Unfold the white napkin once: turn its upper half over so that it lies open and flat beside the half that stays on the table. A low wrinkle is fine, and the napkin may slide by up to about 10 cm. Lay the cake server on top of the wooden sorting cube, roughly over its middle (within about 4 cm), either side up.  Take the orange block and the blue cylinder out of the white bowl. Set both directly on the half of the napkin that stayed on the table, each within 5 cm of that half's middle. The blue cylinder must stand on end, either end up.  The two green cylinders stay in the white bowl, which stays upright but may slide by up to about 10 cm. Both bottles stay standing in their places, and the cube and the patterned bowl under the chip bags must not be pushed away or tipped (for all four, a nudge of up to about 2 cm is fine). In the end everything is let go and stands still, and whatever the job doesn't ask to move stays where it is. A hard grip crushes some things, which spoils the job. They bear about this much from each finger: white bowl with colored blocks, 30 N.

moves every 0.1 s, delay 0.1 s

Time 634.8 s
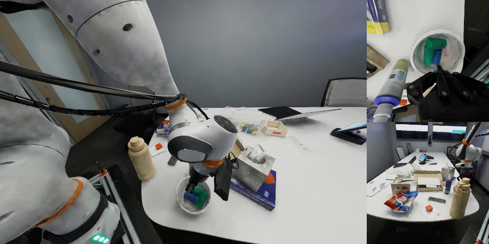C532 R502625311474596505452491413000e446470295

R501503501
hold
R498499502
R497497502
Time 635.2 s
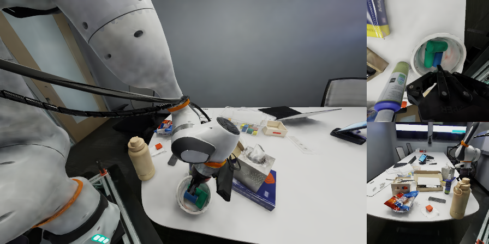C532 R503626310473596504452490413000e448471296

R497497501
R498497501
R498497500
R499497500
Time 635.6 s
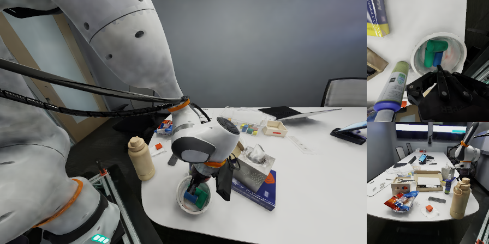C532 R503626311473596504453490413000e448471296

R499497500
R499497501
R499498501
hold
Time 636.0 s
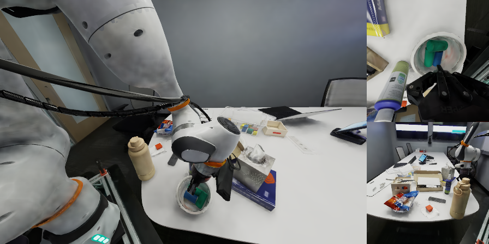C532 R503626311472596504452490413000e448471296

hold
hold
R498501499
R498501499
hold
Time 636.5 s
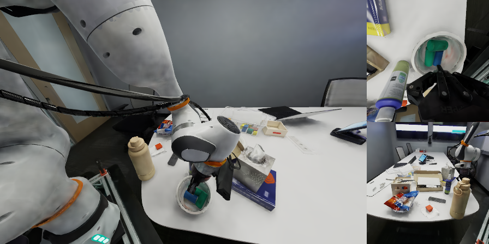C532 R503625311473596504452490413000e447471296

hold
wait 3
R500507499
R499513499
R498517498
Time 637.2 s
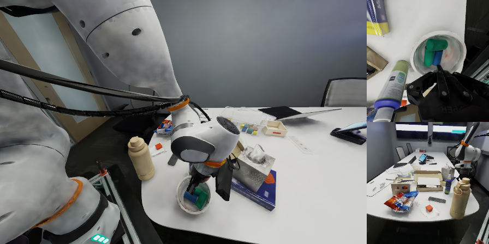C532 R502626311472596505452490413000e448471296

R500520498
R502520497
R504520497
R505519498
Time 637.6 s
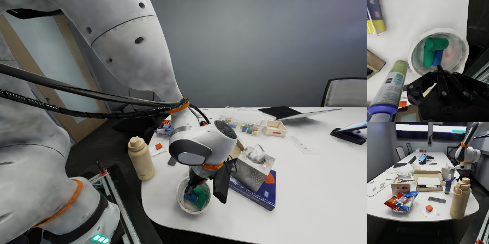C532 R501629311472596505451490413000e449472297

R505519498
R506519498
R506516498
R507513498e515507503
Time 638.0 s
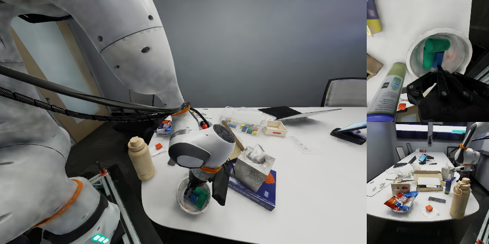C532 R500632311472596505451490413000e451473298

R507510499e513506502
R508509499
R508508498
R508508498
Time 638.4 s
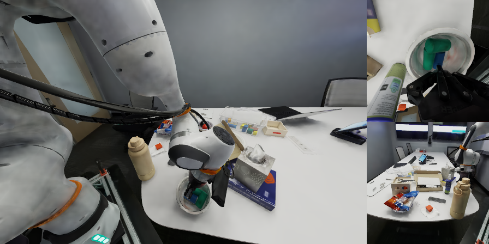C532 R500633311472596506451491413000e453473298

R506507498
R504506498
R503504498
R501503497
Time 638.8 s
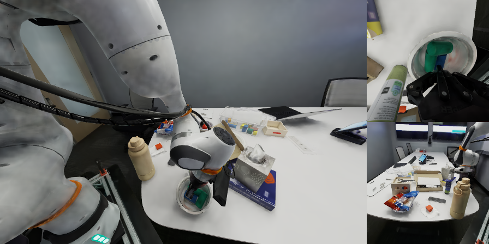C532 R502634311473596505452491413000e454474299

R501502496
R500502496
R500502496
R500502497
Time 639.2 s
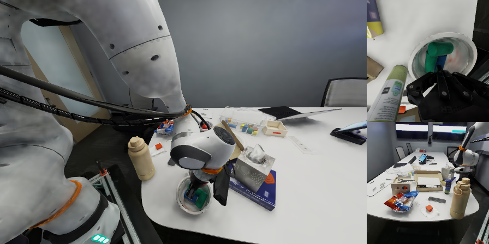C532 R502634311473596504452491413000e454474299

R500502497
R500502497
R500502497
R500502497
R499502498
R499502498
R499502498
R499502498
R499502498
R495502492
R491502487
R488502483
R486502480
R485502480
R486503483
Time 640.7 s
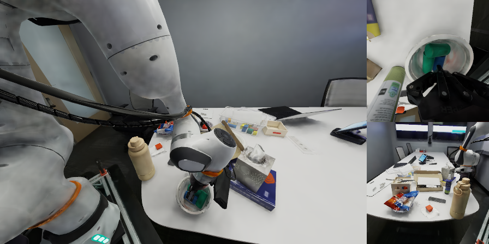C532 R501634309473596505452491412000e454474298

R485503483
R485504483
R484504483
R483504483e497497489
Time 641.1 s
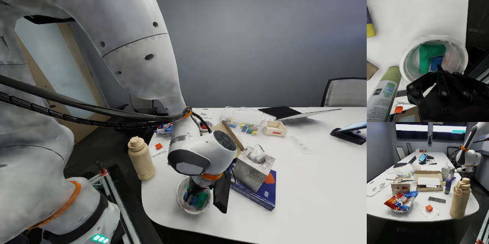C532 R500634306473596505452491413000e453474297

R484504484e498497489
R485504487
R486504491
R487504495
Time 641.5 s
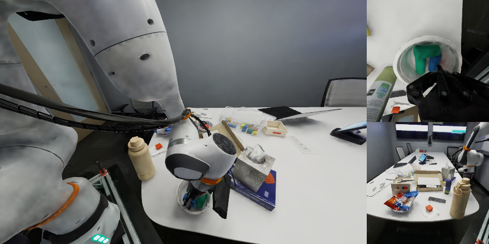C532 R499634303473596505453491412000e453473294

R488503498
R489503499
R489503499
R489503499
R489503499
R489503499
R489503499
R489503499
R489503499
R489503499
R492497499
R495491500
R498489502499504501500
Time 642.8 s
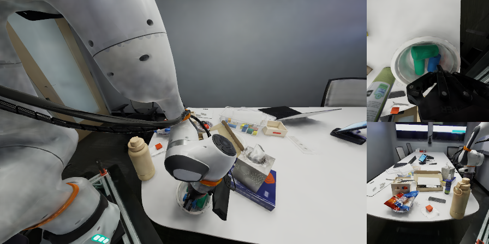C532 R499634302473596504454491412000e453473294

R500488505499507501500
R502488508499509501500
R503487511500510501500
R501488511500508501535
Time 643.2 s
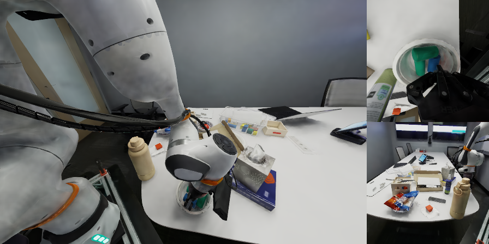C532 R500634303474596504451491413000e453473294

R498489510500506502535
R496490509501505502532
R494490509501505502524
R494490509501504502515
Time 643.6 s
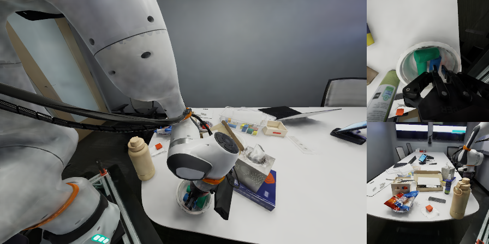C532 R502633303474597505448490415029e453473294

R494490509501504502506
R495491508501504501500
R497491507
R498493505
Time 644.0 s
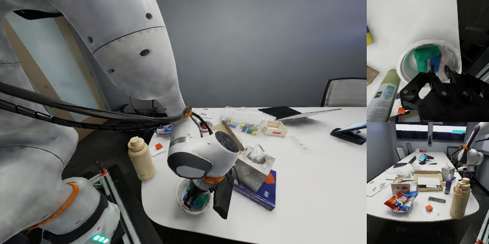C532 R501632304473596505446490417035e452473294

R497496503
R497499500
R497501499
R498502498
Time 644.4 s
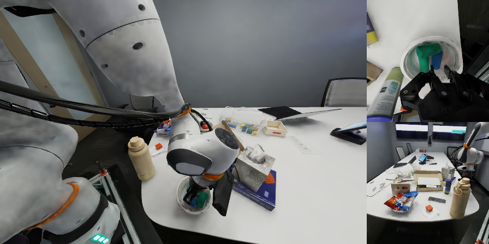C532 R500630306473596507445490417035e450472293

R499508498
R501513498
R502516498
R504519498
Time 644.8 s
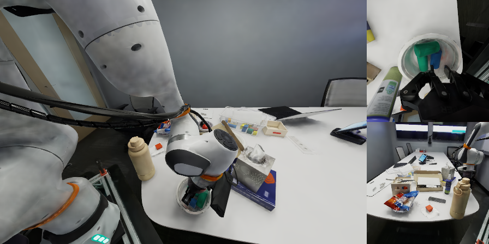C532 R499631306472596507444490418035e451472293

R505519498
R505519498500497499500
R505519498500497499500
R506519498500497499500e520510499
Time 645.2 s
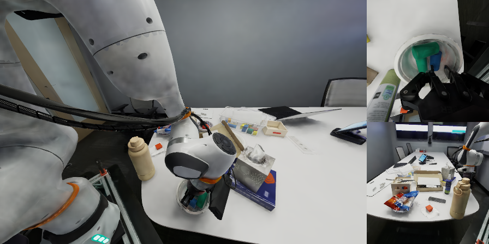C532 R498634305472596507443489418035e453473294

R506517498500497499500e519510497
R506515496500497499500
R506514494500497499500
R506513493499497499500
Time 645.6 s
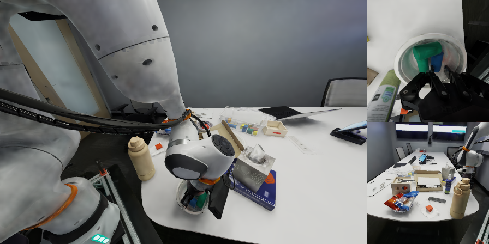C532 R498635306472596508443490418035e454474294

R506513493499497499500
R505512493499496499500
R505512493499496499500
R504511493499497500500
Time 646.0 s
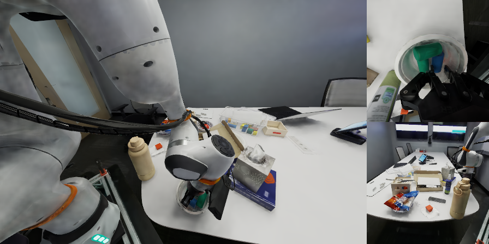C532 R499636306473596507444490418035e455474294

R504508496
R504505497
R504505498
R503505498
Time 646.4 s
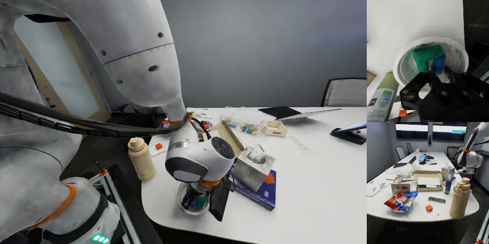C532 R499637305473596507444490417035e457475293

R503505498
R503505498
R503505498
R503504498
R503504498
R503504498
R503504498
R503504498
R503504498
R503504498500499500464
R503504498500499500464
R502504497500499500468
R502504497500499500469
